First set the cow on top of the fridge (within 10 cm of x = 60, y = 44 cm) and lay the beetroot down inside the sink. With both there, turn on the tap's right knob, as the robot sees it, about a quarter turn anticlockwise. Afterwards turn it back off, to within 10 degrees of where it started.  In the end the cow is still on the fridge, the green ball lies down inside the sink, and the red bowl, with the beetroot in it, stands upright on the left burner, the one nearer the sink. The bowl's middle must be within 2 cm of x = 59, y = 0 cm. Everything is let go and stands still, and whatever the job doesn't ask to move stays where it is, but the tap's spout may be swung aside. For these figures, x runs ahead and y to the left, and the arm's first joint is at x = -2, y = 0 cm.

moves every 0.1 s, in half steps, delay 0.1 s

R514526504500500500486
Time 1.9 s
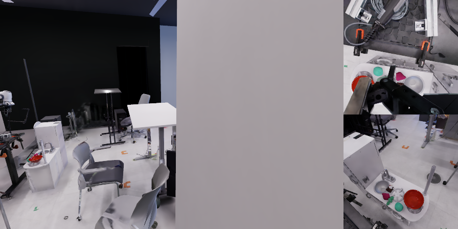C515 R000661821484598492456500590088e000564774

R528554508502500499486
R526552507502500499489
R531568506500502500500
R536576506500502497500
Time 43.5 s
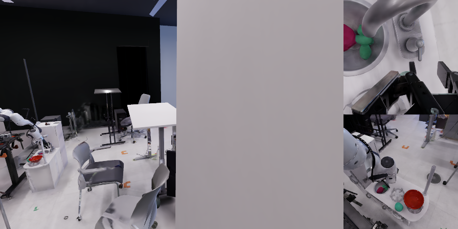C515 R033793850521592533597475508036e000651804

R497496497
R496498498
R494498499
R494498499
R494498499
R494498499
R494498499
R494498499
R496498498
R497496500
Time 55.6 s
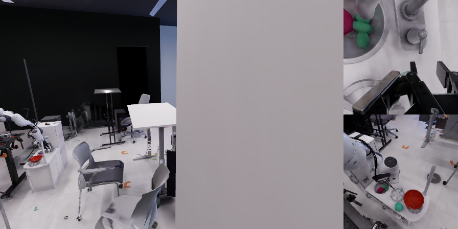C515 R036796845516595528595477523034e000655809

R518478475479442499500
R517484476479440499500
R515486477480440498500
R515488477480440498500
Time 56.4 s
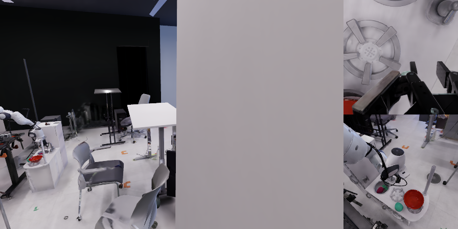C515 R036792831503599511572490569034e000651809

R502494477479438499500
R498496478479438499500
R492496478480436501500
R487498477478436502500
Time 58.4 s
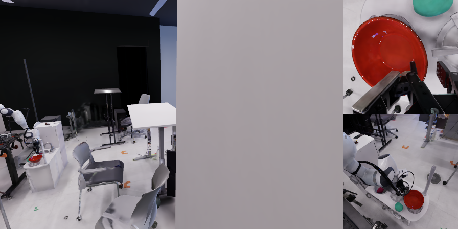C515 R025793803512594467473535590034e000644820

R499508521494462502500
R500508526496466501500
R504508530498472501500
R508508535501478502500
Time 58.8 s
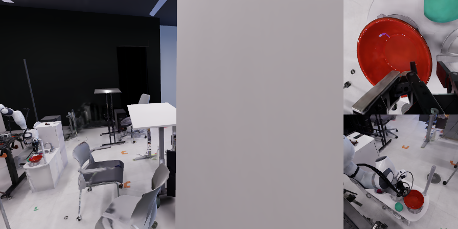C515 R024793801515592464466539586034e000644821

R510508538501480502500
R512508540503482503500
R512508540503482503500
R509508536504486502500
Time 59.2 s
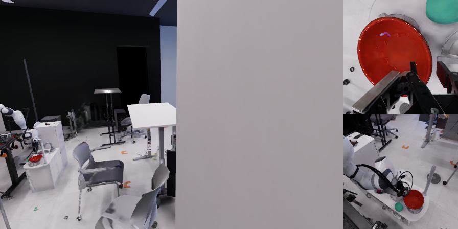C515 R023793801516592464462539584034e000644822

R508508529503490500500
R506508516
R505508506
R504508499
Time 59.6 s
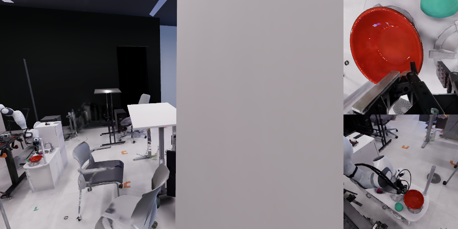C515 R024793805517592466458538582034e000644822

R502508496
R502508496
R502508496
R502506499
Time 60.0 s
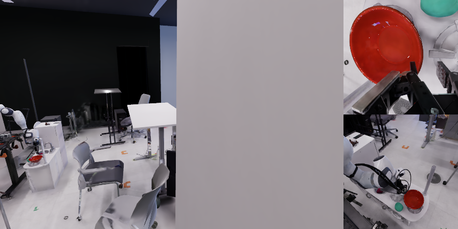C515 R024793805517592466458538582034e000644822

hold
hold
hold
hold
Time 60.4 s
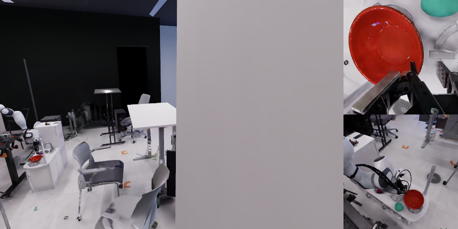C515 R025794805517592466458538582034e000646821

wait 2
R498520488
R496542480
R501554476
R505560478
R510552484
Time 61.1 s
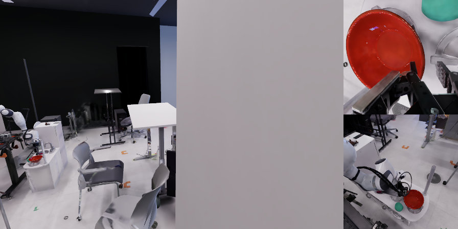C515 R024799802516593466458538582034e000649820

R512542490
R513526497
R511514501
R507504502502500499466
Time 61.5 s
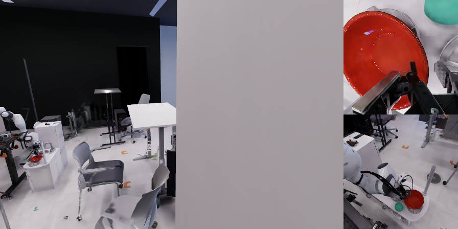C515 R025804800517592466458538582034e000655818

R504500502500500500466
R501500502500500500469
R498500501500500500479
R497502500500500500488
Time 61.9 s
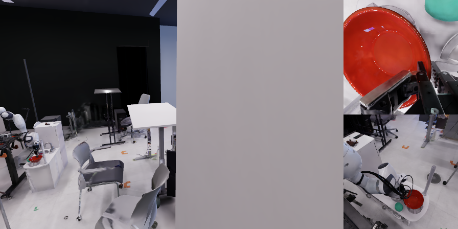C515 R026804801518592466458538582010e000655817

R497502500500500500493
R497502500500500500493
R497502500500500500493
R495482504e504476499
R494462508e504456505
R484450531
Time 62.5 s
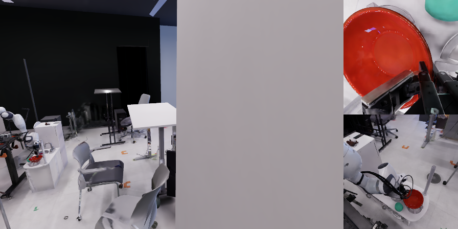C515 R026804801518592466457538582008e000654818

R473438553
R460444574
R450454587
R450464575497506503493
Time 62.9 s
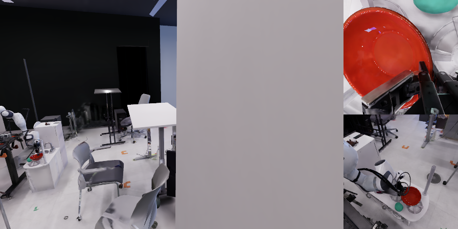C515 R024800811519593468456537582008e000651821

R448472569497506503493
R450474565495508504493
R456474554495508504493
R457474558494508502493
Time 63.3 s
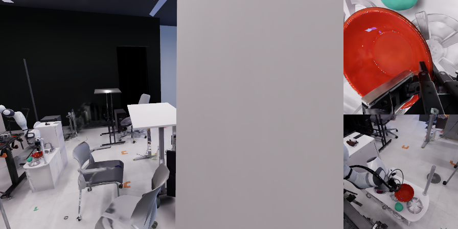C515 R018800823519593469456536582008e000649828

R459474557496508501493
R461476553496508501493
R468476534496508501493
R474486522496508501493
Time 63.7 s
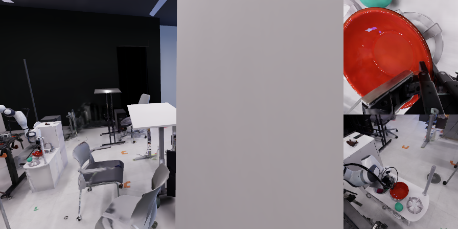C515 R014800833519593469455537582008e000649832

R480492514497508503493
R482498510497508503493
R486498509496508501493
R489502506496508501493
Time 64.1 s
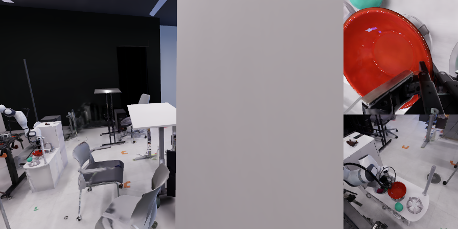C515 R011801835518593469455536582008e000649834

R494506505497508500493
R495512504496508498493
R498514501496508498493
R498516501496506498493
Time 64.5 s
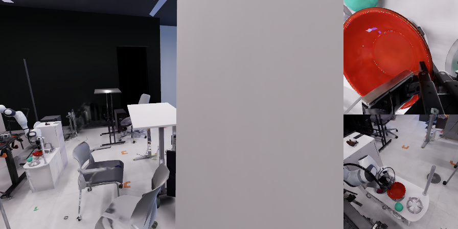C515 R010803836518593468456536582008e000650834

R500510500496506498493
R500504500496506498493
R503498500497506500493
R502496499497506500493
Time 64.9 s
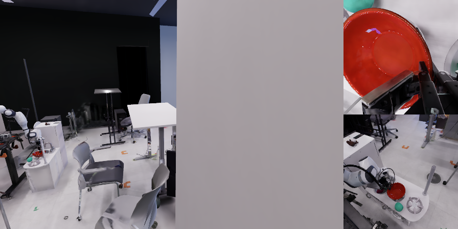C515 R010804836518593468455536582008e000652834

R502496499497506500493
R500496497497506500493
R500496497497506500493
R500496497
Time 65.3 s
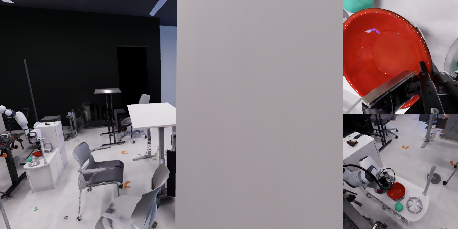C515 R010804836517593468457536583007e000652834

R500496500
hold
R502496499
R502498496
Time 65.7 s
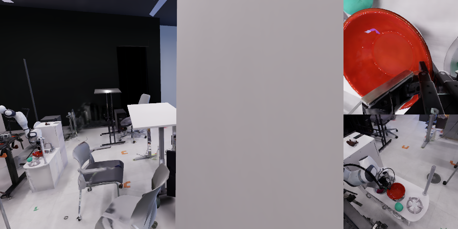C515 R010804837517593467458537583007e000653834

R502498496
hold
hold
hold
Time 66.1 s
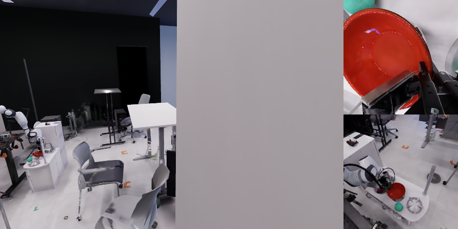C515 R010804836517593467458537583007e000653834

hold
hold
R499500498500500500523
R499500498500500500523
R499500498500500500522
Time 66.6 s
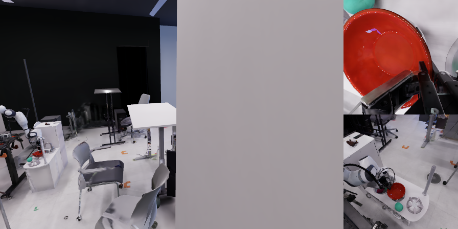C515 R011804836517593466458538583017e000653834

R497500500500500500513
R494476508
R490452516
R493412511507506502500
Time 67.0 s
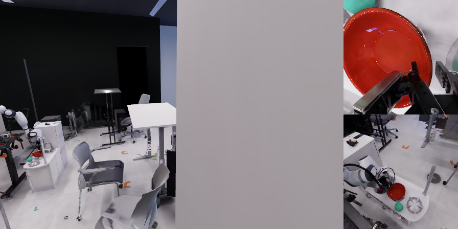C515 R011803837518592466458538582031e000650835

R495378504514512504500
R485380507521518506500
R469396515528522508500
R447454533530520512540
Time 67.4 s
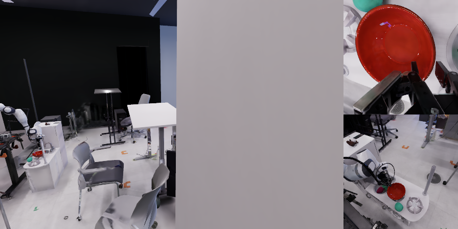C515 R012791838516594469464535586031e000642835

R434504546530518512540
R437538552528514508538
R443558554528514506529
R453566556527514504520
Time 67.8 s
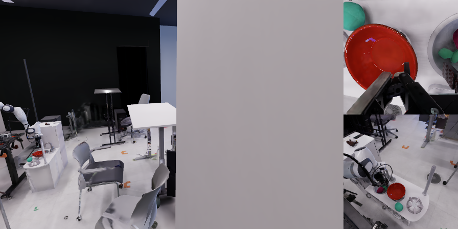C515 R003791844508598480473522594060e000636832

R465570555525516503511
R478568555524516501500
R490562554524516501500
R499554552521514501500
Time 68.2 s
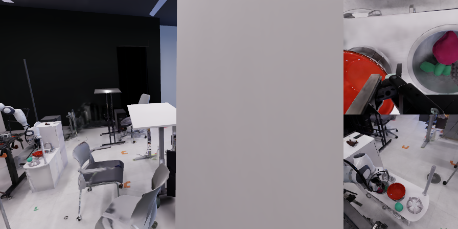C515 R000800849505599487478514597071e000640831

R507546546520512499500
R513532538516508497500
R516526536514508499500
R517522533513506497500
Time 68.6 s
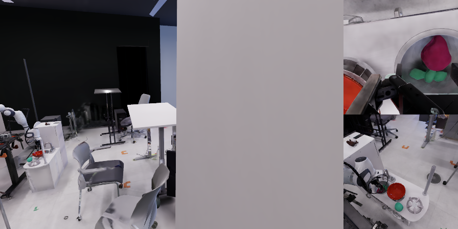C515 R000807854503600493483508598071e000647830

R518520532513506497500
R517518530512506498500
R518518529512506498500
R518518529512506498500
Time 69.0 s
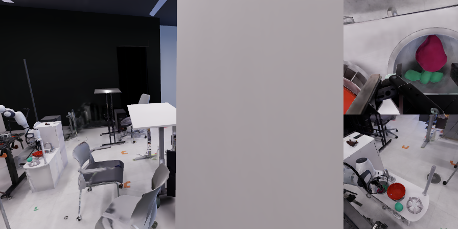C515 R000809857503600495485505599071e000650829

R516516526512506498500
R515512521510506500500
R514508517510504500500
R515504516509504498500
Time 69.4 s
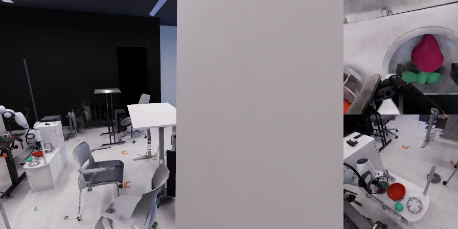C515 R000811858503600497486504599071e000652829

R516500513507504499500
R516500513507502499500
R513500513507502499500
R510500510506502498500
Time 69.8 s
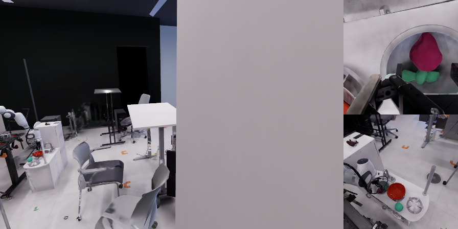C515 R000811859503600498487502599071e000653828

R508502504
R504502502
hold
hold
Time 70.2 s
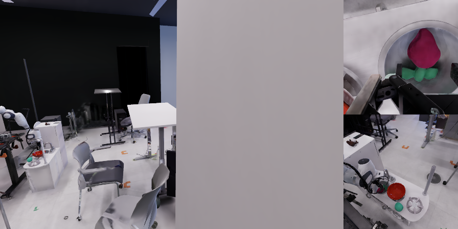C515 R000811860504600500489500599071e000653827

hold
hold
hold
hold
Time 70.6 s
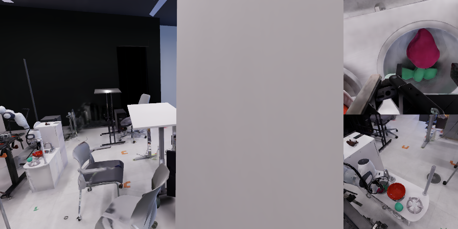C515 R000811860504600500489500599071e000654827

R503522500
R505548503498498501500
R507572505
R507588505
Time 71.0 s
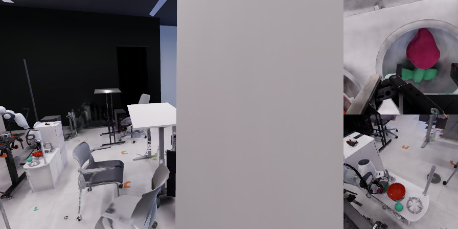C515 R000814861504600501488500599071e000657827

R507584502
R508576504
R510558502
R511544501
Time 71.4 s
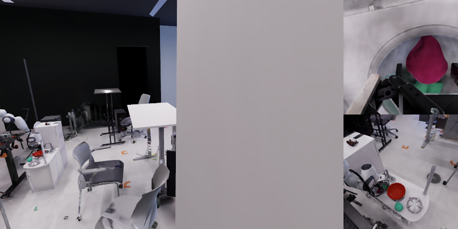C515 R000826861504600501487500599071e000669825

R511528501
R510516500
R506508498497500503460
R503502497497500503460
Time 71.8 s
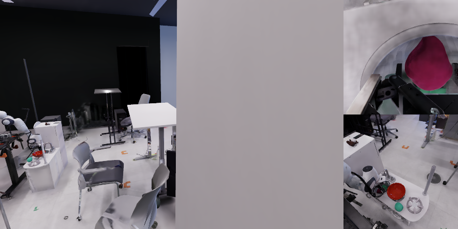C515 R000829862505600501488499599068e000675823

R502502496497498503460
R499500496497498503460
R499502496498498501460
R499502496498500501460
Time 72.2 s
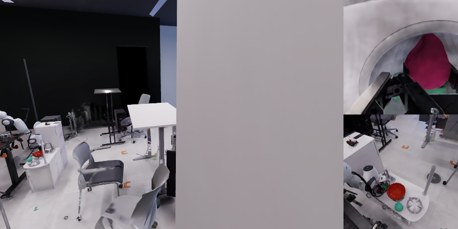C515 R000829862504600501487500599053e000676823

R499482496500500500460
R499460498
R497440500
R494422499
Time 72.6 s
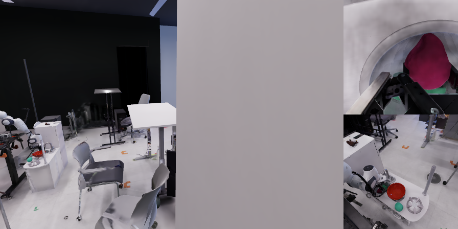C515 R000828861504600500487500599053e000673823

R492414499
R486414496
R481432495
R478450495
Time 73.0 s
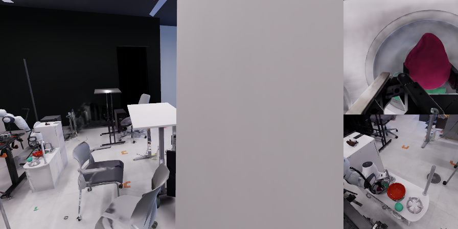C515 R000819862504600500488500599053e000666825

R478466495
R479476497
R483480498
R480486498
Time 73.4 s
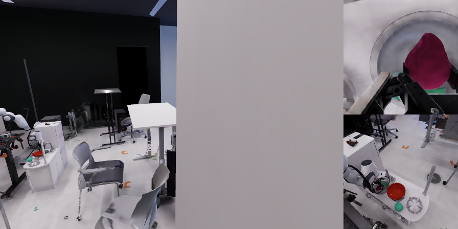C515 R000816862505600501487500599053e000661826

R475494495
R474502490
R480508488
R490510490
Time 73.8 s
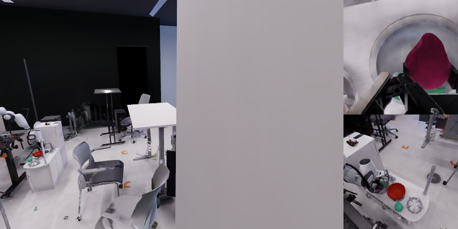C515 R000814862504600501487500599053e000658826

R498506494
R504504499
R506502501
R507502502
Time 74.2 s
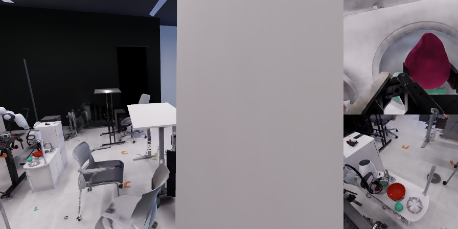C515 R000815861503600500487500599053e000658827

R507502502
R507502502
R506502501
R506502501
R504504499
R502504499
R502504499
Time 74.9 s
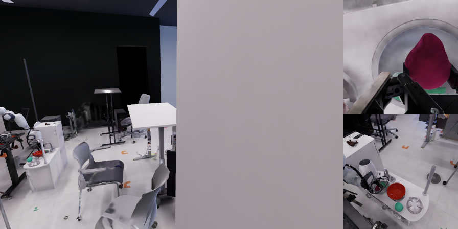C515 R000814861504600501487500599053e000658826

R499506498
R500506500
R500506500
R500504500
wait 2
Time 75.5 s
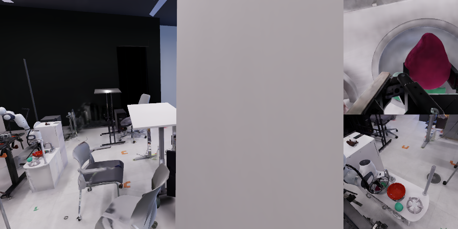C515 R000815861504600501487500599053e000658826

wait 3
R495476497498498501490
R491452492
R472418472502482509490
R451386450503468516490
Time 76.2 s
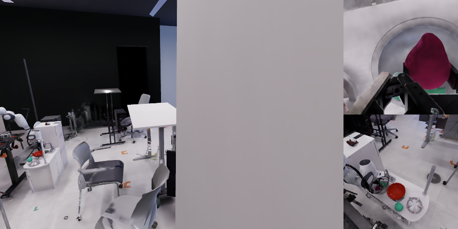C515 R000813861504600501485500599053e000654825

R450358430504464520490
R457378442503472516490
R459368438501474517490
R474364436496480517490
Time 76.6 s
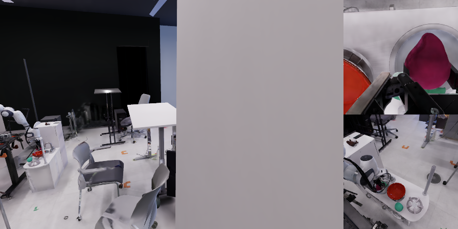C515 R000801853498600502473497596053e000642820

R490354431491486518490
R509374426490490513490
R522400423492492509490
R527430419494492505490
